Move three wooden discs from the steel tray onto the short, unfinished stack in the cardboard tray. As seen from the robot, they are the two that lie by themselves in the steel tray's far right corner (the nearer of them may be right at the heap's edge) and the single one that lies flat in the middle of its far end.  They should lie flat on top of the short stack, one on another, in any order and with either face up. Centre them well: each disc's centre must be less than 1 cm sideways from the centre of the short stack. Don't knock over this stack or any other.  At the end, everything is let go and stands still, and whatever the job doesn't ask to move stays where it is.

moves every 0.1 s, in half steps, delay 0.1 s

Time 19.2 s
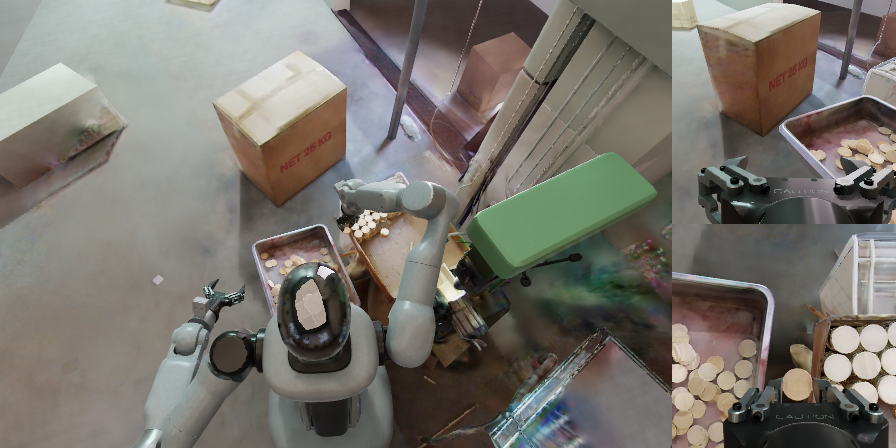C563 R507833420494600502587504549034e557697370 L398816360515558580598500481101e385744214

R546488500500498500500e503470488
R556490493498494500500e505468486
R576490496498494498500
R544490500
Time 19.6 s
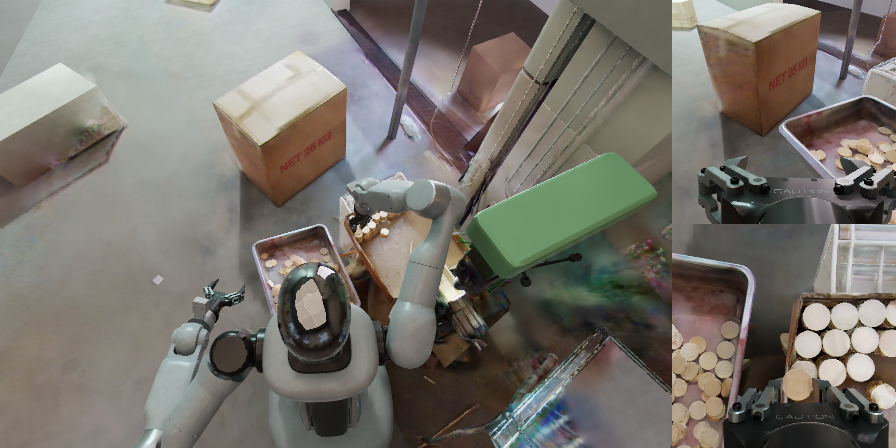C563 R518833417494600500585505552034e559692368 L398816360515558580598500481101e385744214

R540492500498498500500e494478492
R540490498e486472493
R552490503500496498500
R538490502
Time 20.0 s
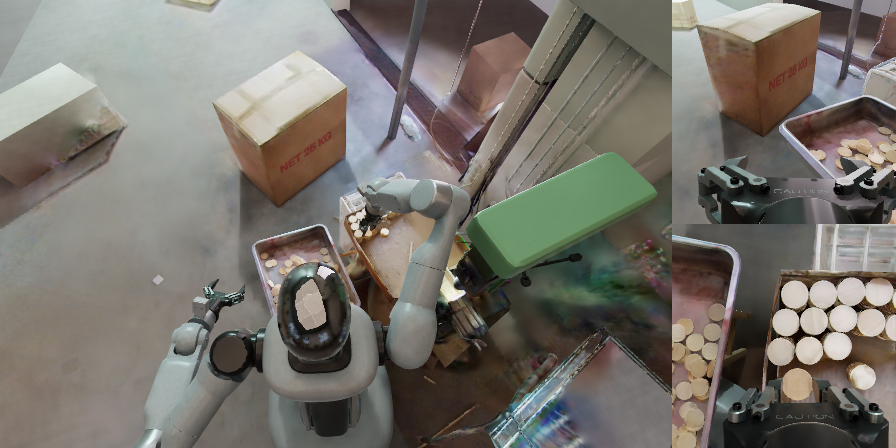C563 R527833415494600497584507554034e559690367 L398816360515558580598500481101e385744214

R526492505e484480497
R520490505500498500500e468476498
R520490505
R518490509
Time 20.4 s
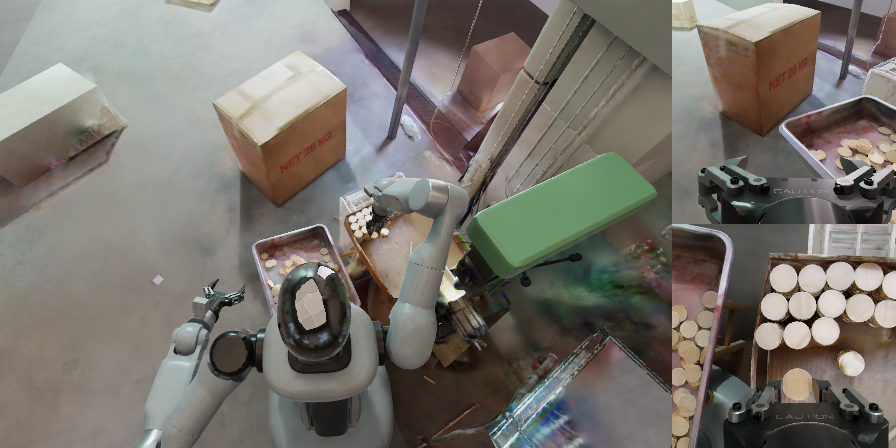C563 R532833414494600495584508554034e557687366 L398816360515558580598500481101e385744214

R511490509e476484499
R508492508502498502500e468484500
R512492507
R514492507
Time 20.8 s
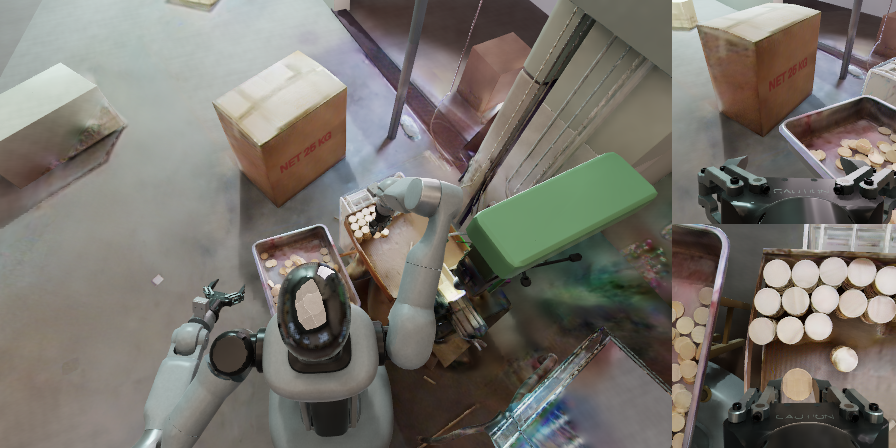C563 R535833414494600494583508555034e554686366 L398816360515558580598500481101e385744214

R507490510
R503490510e484492499
R498492508e484492501
R498492508
